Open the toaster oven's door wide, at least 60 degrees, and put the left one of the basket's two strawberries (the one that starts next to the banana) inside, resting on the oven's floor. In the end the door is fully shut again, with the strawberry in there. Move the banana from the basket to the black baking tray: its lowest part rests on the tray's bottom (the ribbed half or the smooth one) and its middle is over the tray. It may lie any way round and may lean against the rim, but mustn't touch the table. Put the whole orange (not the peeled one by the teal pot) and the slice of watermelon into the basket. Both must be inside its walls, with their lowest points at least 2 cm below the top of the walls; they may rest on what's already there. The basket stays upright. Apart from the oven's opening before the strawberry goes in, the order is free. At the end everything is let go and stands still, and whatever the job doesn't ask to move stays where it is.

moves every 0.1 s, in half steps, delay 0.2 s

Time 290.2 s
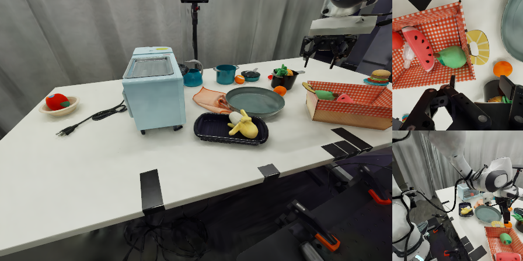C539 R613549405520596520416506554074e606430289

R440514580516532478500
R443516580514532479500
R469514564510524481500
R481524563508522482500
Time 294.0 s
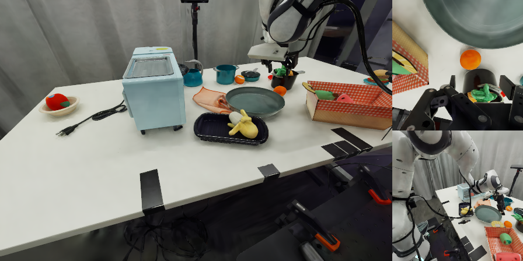C539 R596563427541587526434509575074e592445312

R530594534506498499500
R531594540
R529586547
R527578549505498503500
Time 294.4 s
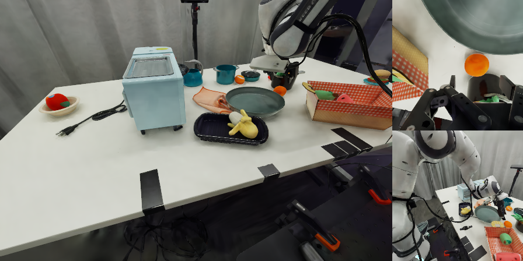C539 R600573427544586527435510575074e590449315

R524570546505498503500
R523564542505498503500
R516550535505498503500
R511538530505498503500
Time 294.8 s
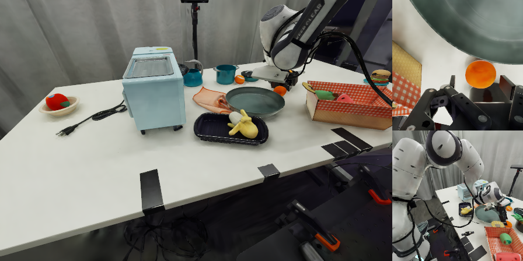C539 R605583430544585527435510575074e590456321

R503526526505498503500
R501518524505498503500
R501514522505498505460
R500514520505498505460
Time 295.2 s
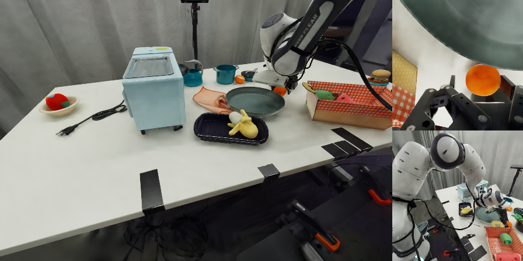C539 R606586432545585527435511575074e589458323

R500514520505498505460
R500514518505498503460
R501514516505498503460
R500512510502498502460
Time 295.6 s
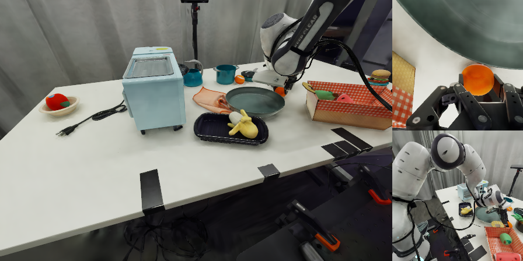C539 R606587433544585528435509575047e590459324

R499508506500498502460
R498506502500500500460
R498506498
R497506497
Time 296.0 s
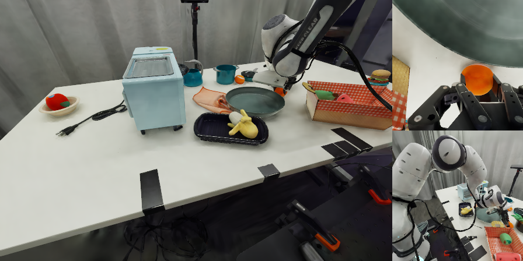C539 R606587435543585530434507575045e590460324

R497506497
R497506497
R485480489
R473456479
R463430471
R457406462
R469386451495500503490
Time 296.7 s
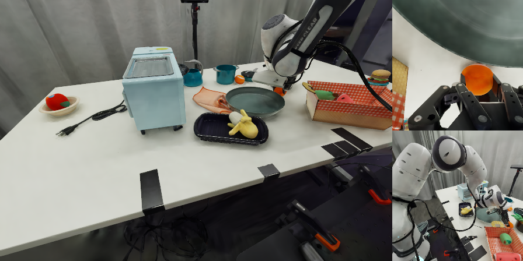C539 R605587435543585530434507574044e590459324

R482374443493500506490
R496370433490498510490
R503372428486498513490
R511380420483496516490
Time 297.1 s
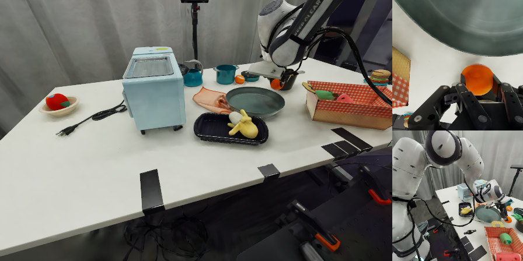C539 R599576434541585532432505574044e590453319

R516386415481494518490
R523396407482492520490
R530406400480492523490
R538420390480492523490
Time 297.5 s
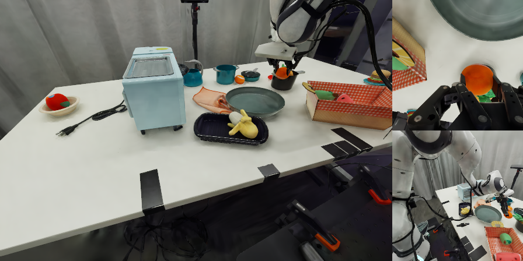C539 R601560428533590528431503572044e596442309

R543432384481492525490
R548448379481490525490
R552460378481490525490
R552470378483490524490
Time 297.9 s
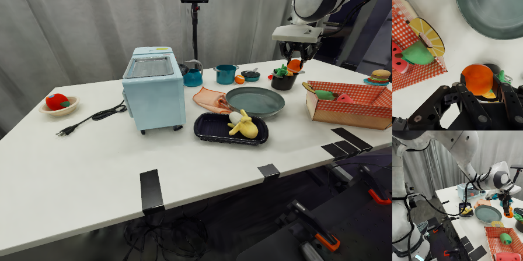C539 R606552420525594524429501570044e602436301

R550476381483490524490
R549480383485490524490
R547480386485490524490
R547480386485490526490
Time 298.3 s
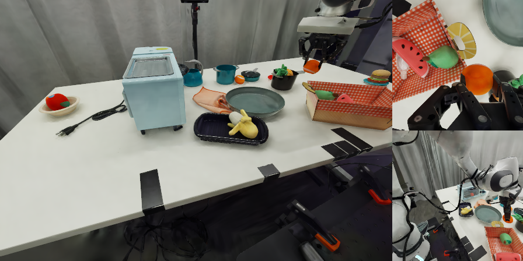C539 R616550408514597517427499568044e607431292

R546480388485490526490
R528480412490492521490
R520488420492492518490
R511498428492492518490
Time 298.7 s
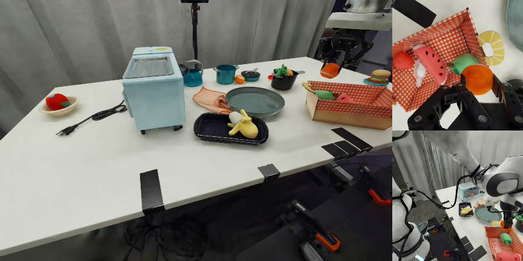C539 R627550395504599511425496566044e611428285

R510504430492492518490
R504500444493494516490
R498502453495496513490
R492504463496496511490
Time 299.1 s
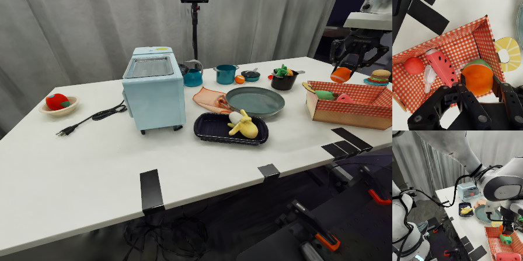C539 R631553388499600507424495564044e612427283

R487508466498496511490
R487508470498496511490
R491510475500496510490
R494510481500498508490
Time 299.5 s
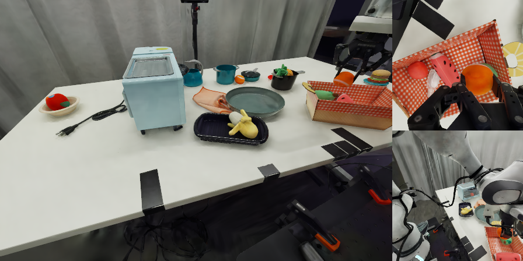C539 R631555386498600506424494564044e612427283

R496512482502498508490
R495512485502498508490
R495506487502498508490
R494500489504498507490
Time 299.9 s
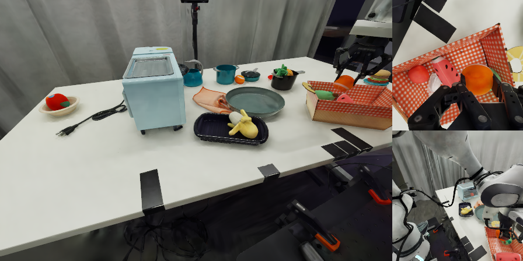C539 R632557384496600504423494564044e612428284

R494494491503498505490
R492492490503496505490
R492492490503496505490
R492492490503498505490
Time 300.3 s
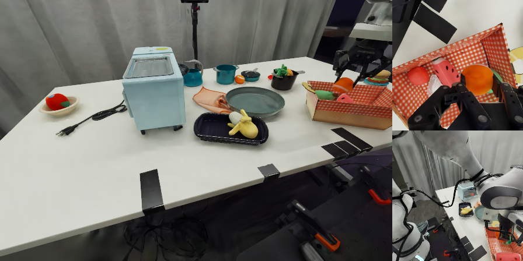C539 R632559384496600504424494564044e612428285

R492492490503498505490
R494490489
R494490491
R497490495
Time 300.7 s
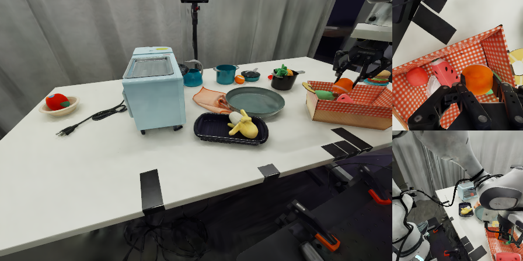C539 R631559384494600505423492563044e612428284

R497494497
hold
hold
R498504502
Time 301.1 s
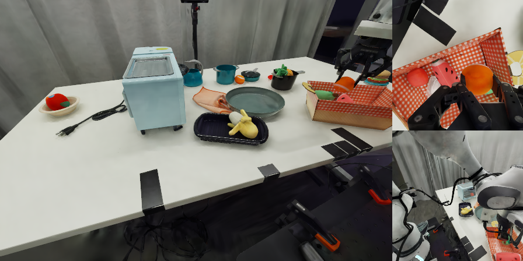C539 R631557383493600506423491563044e613427282

R498504502
R498502502
R498502502
R498502502
R499502504
R501502504
R501502504
R501502504
R501502504
R501526506
R502550510
R502570510
R502584510
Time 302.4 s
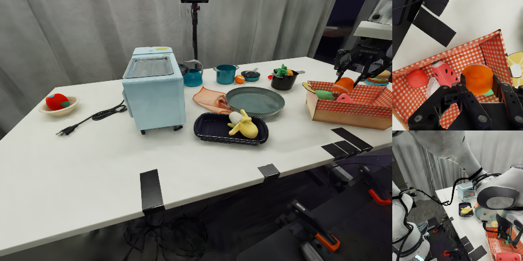C539 R630559382493600506423491563044e612428283

R502590508
R501588506
R499580504
R499572504
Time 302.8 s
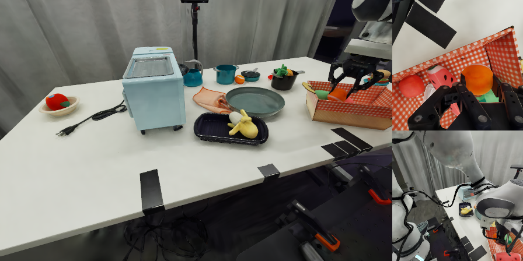C539 R631570383493600505423491564044e612430291

R499560504
R499554504
R501538504
R500526502
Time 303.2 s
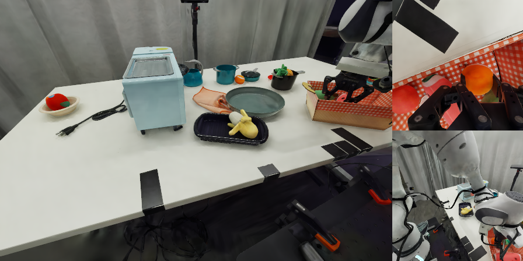C539 R630582382494600505423492564044e612434299

R501514504502498502517
R500510502502498502517
R500510502500498500517
R502508502500498500510
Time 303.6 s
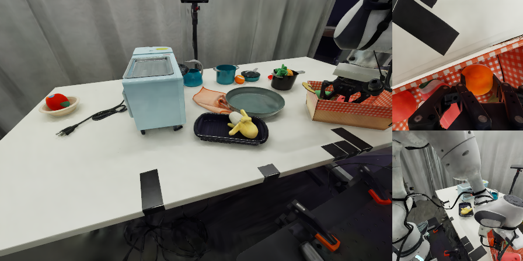C539 R630584382494600505423492563047e611436302

R503506503
R503502505
R503500503
hold
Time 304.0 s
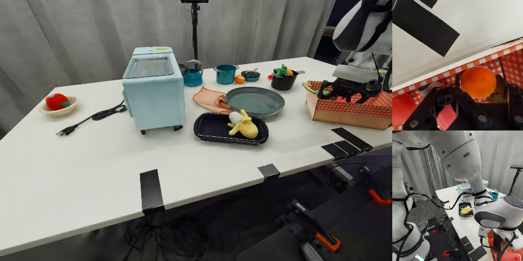C539 R630585382493600505423492563060e612436302

hold
hold
hold
hold
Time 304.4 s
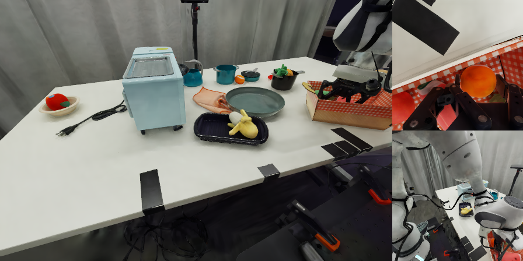C539 R631585383493600505423491563060e612436302

R500472500
R500444500
R500418498
R498398490
R495388485
R492384481497504503500
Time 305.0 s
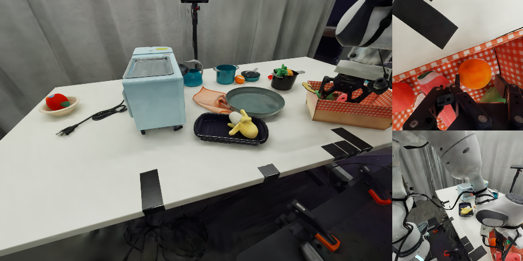C539 R631580385494600507422491561060e612435300

R490388480496504501528
R490390480496504501528
R490394480496506501525
R490396480494506501515
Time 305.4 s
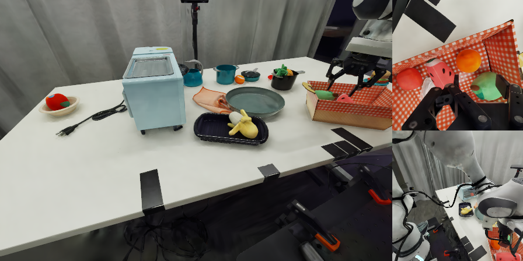C539 R632565385494600507421490561068e613430289

R490424480494504501505
R490454480494504501500
R491478479494504501500
R492494481494504499500
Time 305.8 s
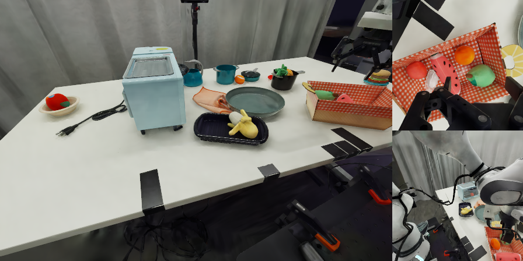C539 R632552385493599508422490561088e613427281

R492498481494504499500
R492498481494504499500
R493496485
R496494489
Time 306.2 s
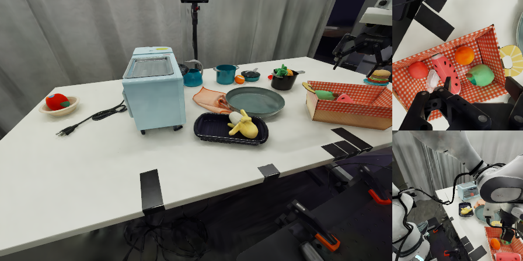C539 R631551384494600506422491562088e613426279

R498494492
R499494496
hold
hold
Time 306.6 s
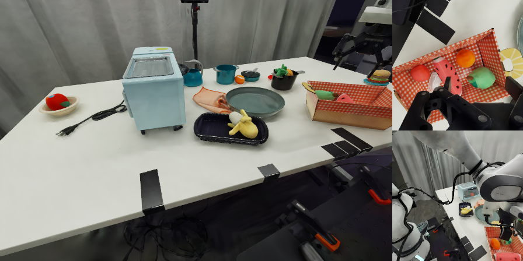C539 R631550383494600505423492563088e613426278

hold
hold
hold
hold
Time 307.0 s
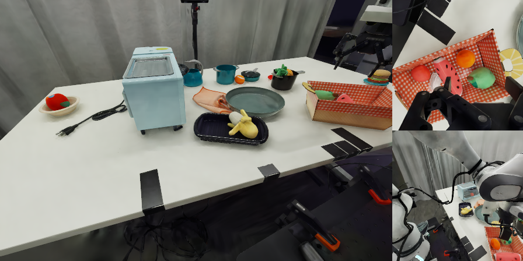C539 R631550383493600505423492563088e613426278

hold
hold
hold
hold
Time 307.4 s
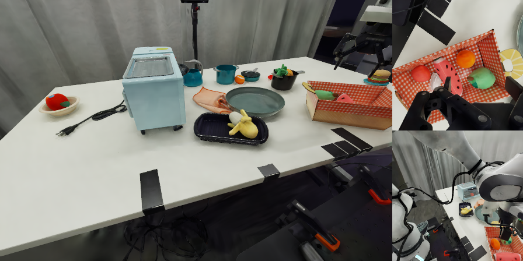C539 R631550382493600505423492563088e613426278

hold
hold
hold
hold
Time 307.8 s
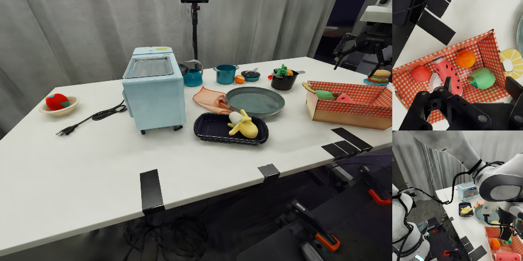C539 R631550382493600505423492563088e613426278

hold
hold
hold
hold
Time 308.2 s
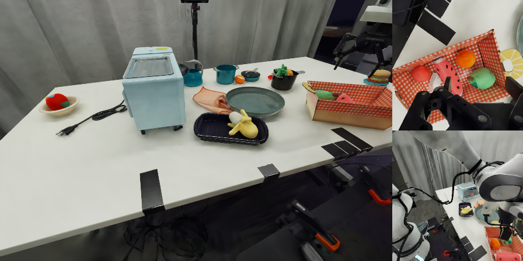C539 R631550382493600505423492563088e613426278

done
